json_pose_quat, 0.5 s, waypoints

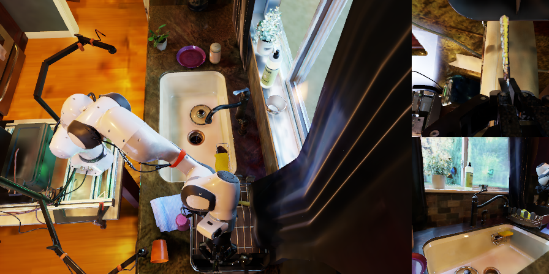R 573 -530 280, -10 -68 -73, 100 -8 -6, 7. Camera 522 -549 1284, 3 45 -89, 100 -3 2
{"arm": {"position": [0.573, -0.530, 0.280], "rotation": [0.231, 0.675, 0.638, -0.289], "gripper": 0.007}}

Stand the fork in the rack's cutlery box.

{"arm": {"position": [0.577, -0.532, 0.224], "rotation": [0.230, 0.670, 0.647, -0.283], "gripper": 0.000}}
